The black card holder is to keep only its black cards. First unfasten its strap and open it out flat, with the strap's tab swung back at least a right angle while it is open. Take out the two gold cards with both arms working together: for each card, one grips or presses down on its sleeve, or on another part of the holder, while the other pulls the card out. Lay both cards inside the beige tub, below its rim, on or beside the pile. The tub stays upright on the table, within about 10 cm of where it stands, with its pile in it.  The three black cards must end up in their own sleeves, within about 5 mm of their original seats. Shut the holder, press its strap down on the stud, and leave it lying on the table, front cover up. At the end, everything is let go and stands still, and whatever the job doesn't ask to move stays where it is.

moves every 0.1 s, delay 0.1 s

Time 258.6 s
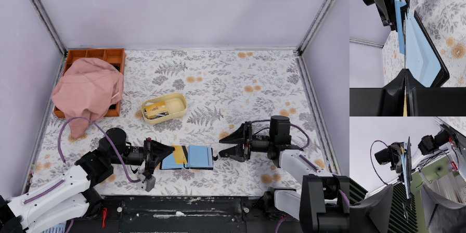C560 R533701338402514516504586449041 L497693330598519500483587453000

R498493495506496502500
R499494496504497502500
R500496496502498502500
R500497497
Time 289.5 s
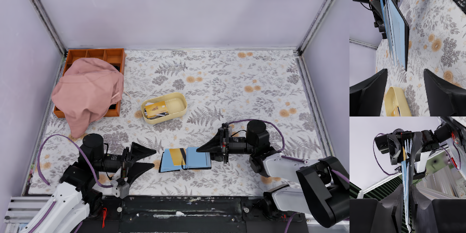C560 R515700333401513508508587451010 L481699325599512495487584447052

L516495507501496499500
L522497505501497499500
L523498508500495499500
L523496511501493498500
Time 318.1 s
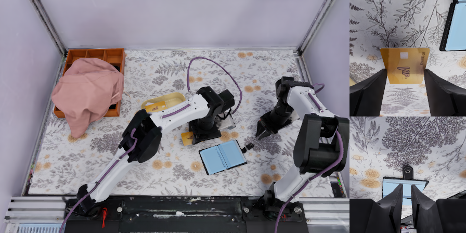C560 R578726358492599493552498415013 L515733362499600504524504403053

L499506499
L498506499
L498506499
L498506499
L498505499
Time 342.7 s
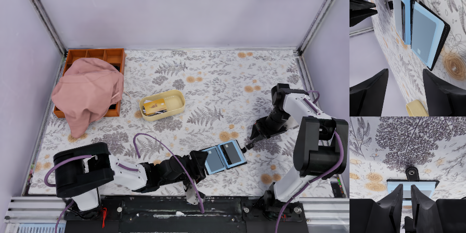C560 R573731356488599495539500408013 L523725336584546530457589484050

R502518497500500496500 L498507495501500497500
R501519497499500497500 L504505497502500497500
R501519497499500497500 L506507498502500497500
R501517497498500497500 L505508498
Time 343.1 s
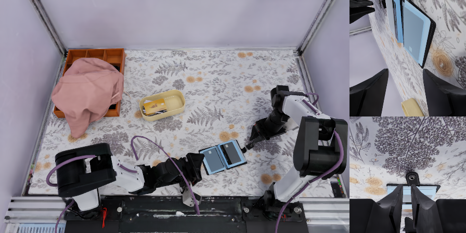C560 R573734357489599497539501408013 L521728335584545530458589483050

R501518496498500497500 L505507498
R501519495498500497500 L505507498
R501520494498500497500 L506507498
R501519494498500497500 L505508498
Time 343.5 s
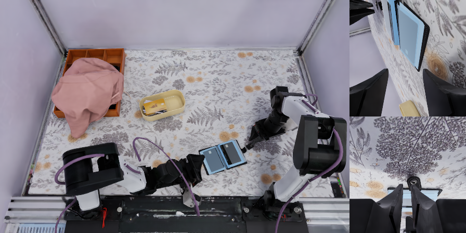C560 R573735357489599497539501408013 L521730335584545530458589484050

R501516495498500497500 L504505498
R501514495498500497500 L504501498
R501512495498500497500 L504500498
R501512494497500497500 L503501498
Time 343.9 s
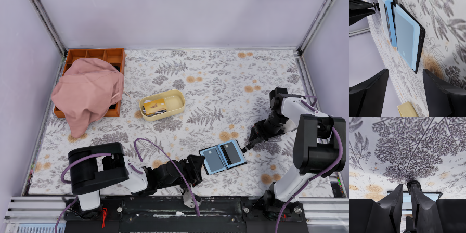C560 R573737357489599497539502408013 L522732335584545530458590484050

R501512494497500497500 L503501497
R501512493497500497500 L502501498
R501510494497500497500
R500507495
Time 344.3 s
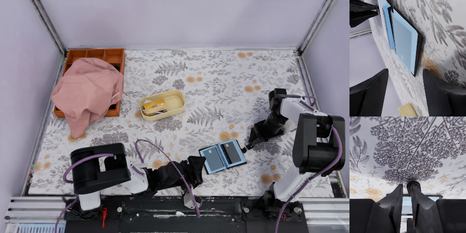C560 R574738357490599497539501408013 L522732334585544530459590485050

R500504496
R500504496
R500504496
R500504497
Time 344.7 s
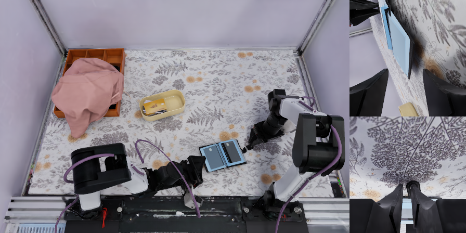C560 R574739356491600496538500408013 L522732334585543531460590485050

R500503497
R500504497
R500504496
R500504496
R500504497
R500504497
R500504496 L502502500
R500504496 L504503500
R500504497 L506504500
R500504497 L508502500
R500503497 L512500502
R500503497 L515500503
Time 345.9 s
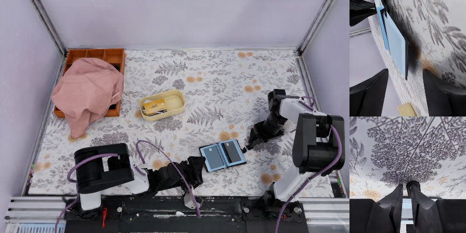C560 R574739356491600496538500408013 L522733334585543531459590485050

R500504497 L517500504
R500504496 L517500504
R500504497 L516500504
R500504497 L515500504
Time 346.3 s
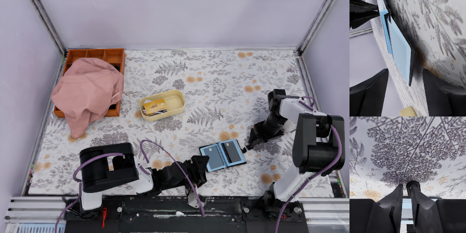C560 R574739356491600496538500408013 L527733335585542531460591485050

R500503497 L513500504
R500504497 L512500504
R500504497 L512500504
R500503497 L512500504
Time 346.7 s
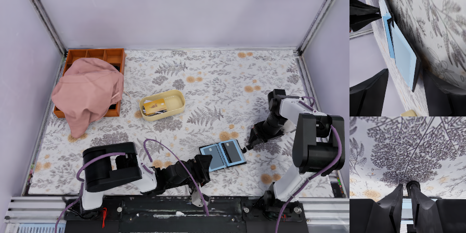C560 R574739356491600496538500408013 L529733336585542531460591485050

R500503497 L510500503
R500503497 L508500502
R500504497 L506500501
R500504497 L506500501
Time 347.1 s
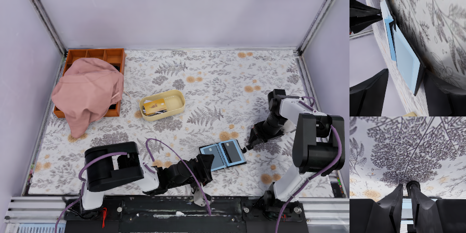C560 R574739356491600496538500408013 L530733336585542531460591485050

R500503497 L505500501
R500503497 L505500501
R500504497 L505500501
R500504497 L503500500
R500504497
